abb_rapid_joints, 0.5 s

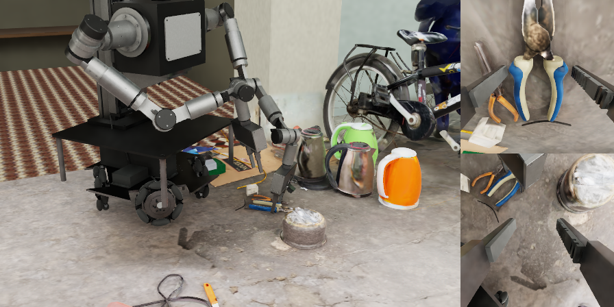R joints 138 -110 -133 -60 22 92 -7, 434 52 235, 15 21 -97, 82 -57 1, 47. L joints -116 -107 121 -29 -8 69 -36, 448 207 19, -20 -1 -98, 8 -100 -1, 76. Torso joints 78. Base. Camera 1184 -1517 919, -45 82 -34, 88 48 0
T_ROB_R: MoveAbsJ [138.0,-109.7,-132.5,-59.9,22.0,91.7,-6.6], vmax, fine, tool0;
T_ROB_R: g_MoveTo 47.0;
T_ROB_L: MoveAbsJ [-116.5,-106.9,120.8,-28.5,-7.8,69.0,-35.8], vmax, fine, tool0;
T_ROB_L: g_MoveTo 76.1;
Set_torso [78.2];
Set_base [0.0,0.0,0.0];

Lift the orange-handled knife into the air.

T_ROB_R: g_MoveTo 46.7;
T_ROB_L: MoveAbsJ [-114.7,-106.1,120.8,-35.3,-7.2,73.4,-36.1], vmax, fine, tool0;
